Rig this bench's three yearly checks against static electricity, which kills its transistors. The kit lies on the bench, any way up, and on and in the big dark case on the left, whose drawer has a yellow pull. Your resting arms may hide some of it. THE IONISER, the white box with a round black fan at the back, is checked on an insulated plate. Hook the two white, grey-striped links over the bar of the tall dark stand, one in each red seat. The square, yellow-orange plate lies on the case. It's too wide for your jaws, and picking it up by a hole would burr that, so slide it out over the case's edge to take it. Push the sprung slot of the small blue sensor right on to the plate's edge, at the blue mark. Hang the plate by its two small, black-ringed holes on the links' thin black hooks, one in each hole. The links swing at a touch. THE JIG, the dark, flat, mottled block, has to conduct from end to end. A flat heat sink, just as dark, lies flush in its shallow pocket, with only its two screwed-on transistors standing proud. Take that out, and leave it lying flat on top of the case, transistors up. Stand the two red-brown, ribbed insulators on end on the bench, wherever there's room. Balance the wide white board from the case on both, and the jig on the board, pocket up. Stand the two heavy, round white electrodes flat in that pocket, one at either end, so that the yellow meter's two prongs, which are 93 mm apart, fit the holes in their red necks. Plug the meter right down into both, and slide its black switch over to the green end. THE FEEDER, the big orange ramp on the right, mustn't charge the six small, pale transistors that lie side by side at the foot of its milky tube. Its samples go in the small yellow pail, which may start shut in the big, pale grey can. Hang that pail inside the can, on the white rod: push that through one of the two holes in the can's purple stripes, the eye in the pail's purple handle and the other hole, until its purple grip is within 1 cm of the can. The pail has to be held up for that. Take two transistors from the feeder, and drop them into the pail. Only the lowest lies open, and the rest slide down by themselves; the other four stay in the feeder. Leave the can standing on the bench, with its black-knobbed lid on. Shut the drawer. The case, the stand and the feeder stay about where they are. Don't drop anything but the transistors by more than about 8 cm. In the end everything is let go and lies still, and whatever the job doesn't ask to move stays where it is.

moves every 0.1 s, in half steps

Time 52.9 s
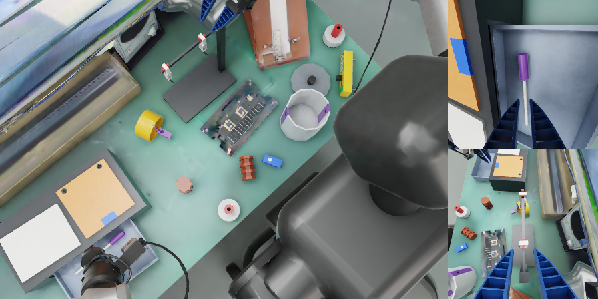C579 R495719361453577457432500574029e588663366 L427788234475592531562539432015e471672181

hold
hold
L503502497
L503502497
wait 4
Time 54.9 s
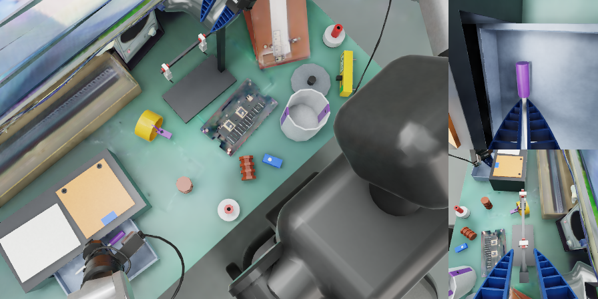C579 R495719361453577457432500574029e588663366 L425798238476592531563539432005e471683184

hold
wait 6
R501490486496504496500 L506482495
R503480473491508492500 L511464488
R507466451487510488500 L514440480
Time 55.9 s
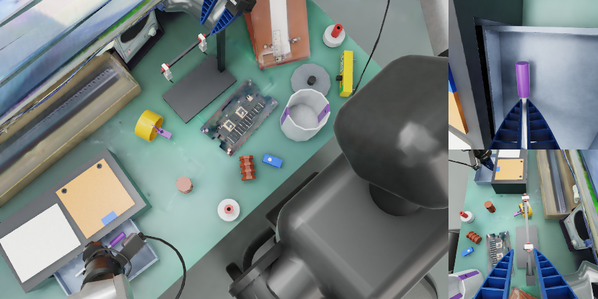C579 R496717357454577456436507577030e588662366 L426793236476592531563539433005e471678183

R510458438483512483500 L517424474
R509472431481512485500 L524430484500504503496
R510490435481514485500 L530444498500506506496
R513522433480514483500 L548462524501512507496
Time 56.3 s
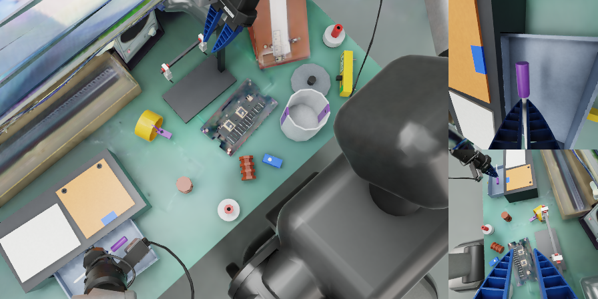C579 R497712344458575450447525581030e590660366 L431780235474591531560541431005e472664180

R512544428478516484500 L557472543502516509496
R518564415473522481500e520524504 L574476566504520510496
R520570402467526478500e520530504 L584476580502524511496
R521574406470524478500 L592470589493522504496e506550498
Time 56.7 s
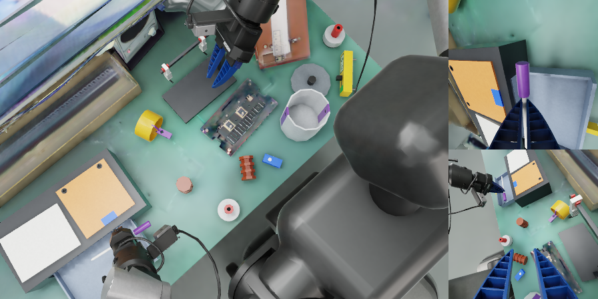C579 R499723326457570443466546582030e593665367 L447776247473590534546543423005e475668177

R520572413473522481500 L591466591482520497496e486564523
R514584429477520486500 L590464602484518490496
R514598440479516489500 L586468606487518488496
R513602448481516490500 L578474615499518487496
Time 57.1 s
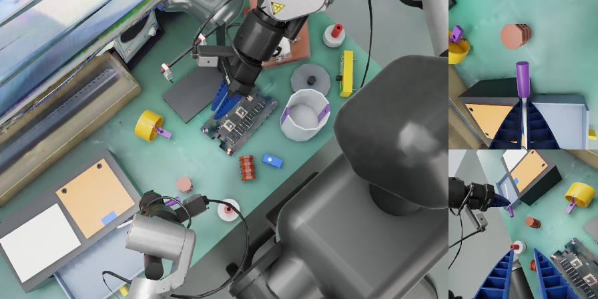C579 R500739313454564439482561577030e594674366 L465770266483595525539530413005e471684186

R511598453481516490500 L572482621511518488496
R511584461485512492500e505568482 L567486609515514484496
R509570468488510492500 L563486602518512481496
R504546478490508495500 L550486581515510481496
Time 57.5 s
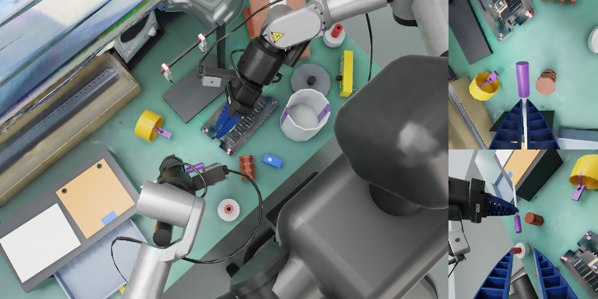C579 R501754307452561437491569572030e595685363 L479767287498593535534534412005e469697198

R504534483493506495500 L544486565513508481496
R503522492 L527488546509504486496
R503512495 L518492532508502491496
R503506497 L508496515
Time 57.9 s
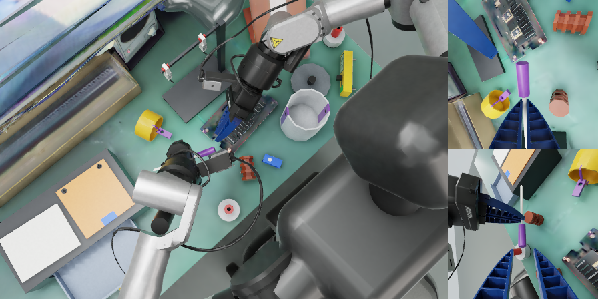C579 R501757305451560437494570571030e595687362 L484766296507591541534536413005e469700202

R504506496 L502498506
R504506496
R503506497
R503502497
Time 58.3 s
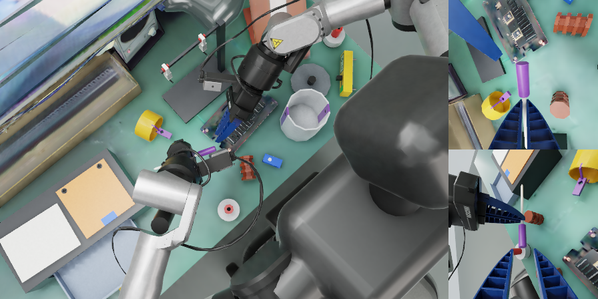C579 R501757305452560436494570571030e595688362 L485766296508591541534536413005e469700203

hold
hold
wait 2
R494510490
R486520478
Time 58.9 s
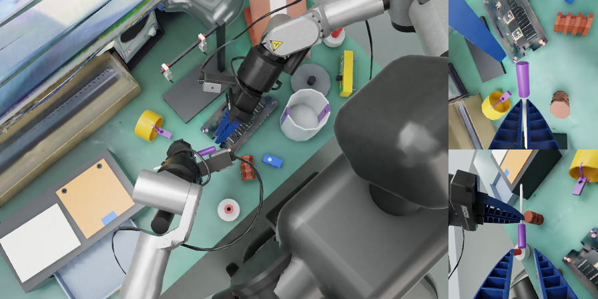C579 R501758304451560437494570571030e594689362 L485766296508591541534536413005e469700203

R481528466
R480530465
R485522474
R490514482
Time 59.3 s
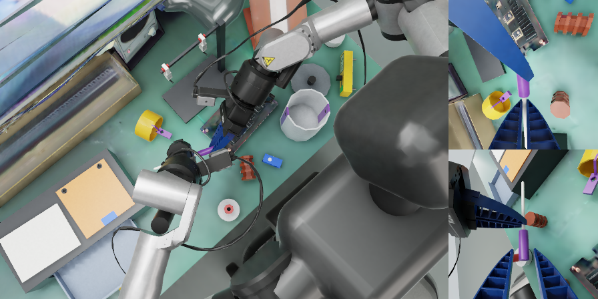C579 R497763298452560436494570571030e589692359 L485766296508591541534536413005e469700203

R493508493
R496502496
R499500499501500499471
R499500499501500499471
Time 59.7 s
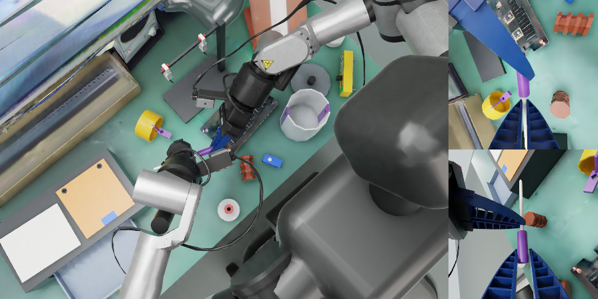C579 R497764297452560437495570571015e589693359 L485766296508591541534536413005e469700203

R497496500501500501484
R497496500501500501487
R497496500500498500487
R497496500500498500487
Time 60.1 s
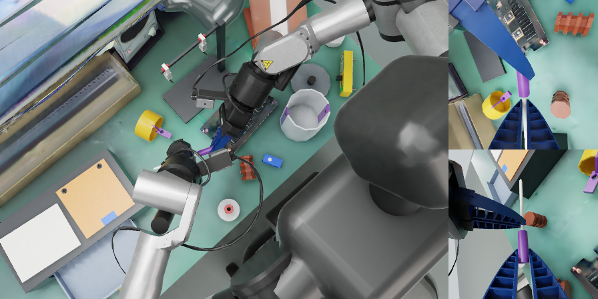C579 R497764297452561437495570571014e588692359 L485766296508591541534537414006e469700203

hold
hold
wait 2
L499500499499500501518
L499500499499500501518
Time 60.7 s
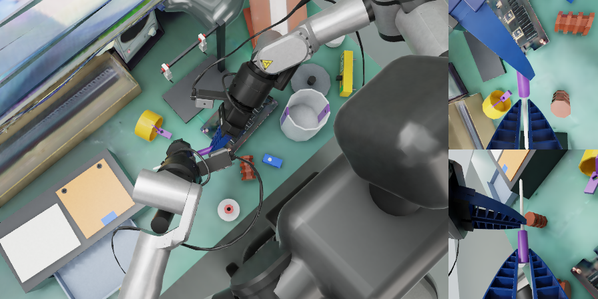C579 R497764297452561436494570571014e588692359 L484765296507591541534536413015e469700203

L501500499500500500513
hold
hold
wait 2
L498486491
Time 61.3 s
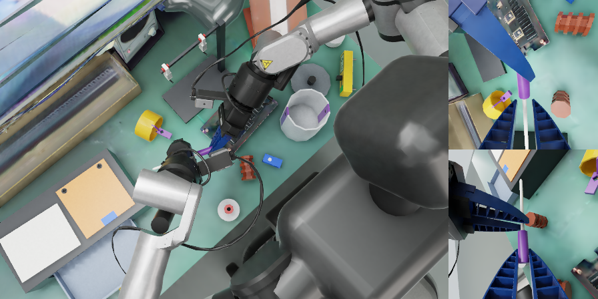C579 R497764297452560436494570571014e588692359 L485765296507591541534536413022e469699202

L497470484
R519496497500504503490 L491452481
R537490494497506505490 L493444477
R576488483494508508490 L493454483
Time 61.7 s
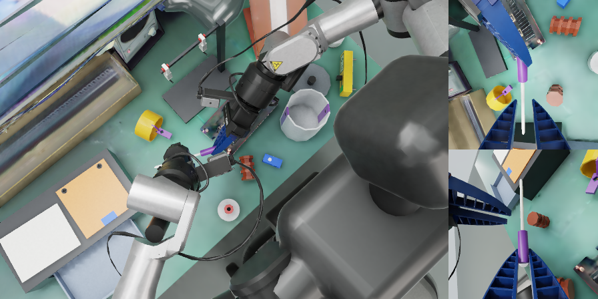C579 R501761297447558438493571571014e595691360 L484756292508591541534536413022e467693199

R599484479494512511490 L494468487
R618480473492512512490 L496484493e492474494
R622476472492514512490 L496494498e493480498
R626484480494518511490
